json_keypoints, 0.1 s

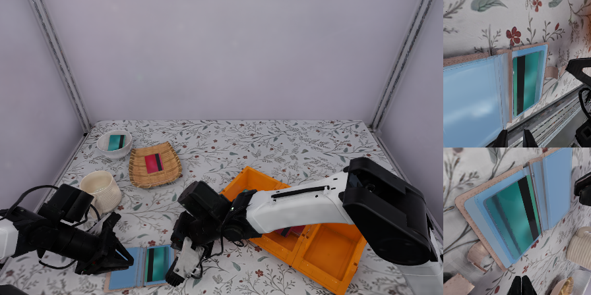R 198 130 47, 13 67 -73, 13 72 69, 0. L 146 235 54, 8 -66 -75, 12 -74 66, 13. Camera -165 -3 668, 76 3 -65, 3 -100 -2
{"right": {"points": [182.4, 49.3, 134.5, 196.4, 122.9, 40.3, 199.1, 137.3, 54.0]}, "left": {"points": [136.5, 313.3, 144.2, 147.7, 222.5, 64.9, 143.7, 246.7, 43.3]}}

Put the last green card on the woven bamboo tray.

{"left": {"points": [140.8, 303.7, 134.2, 151.8, 212.6, 55.1, 147.8, 236.6, 33.6]}}
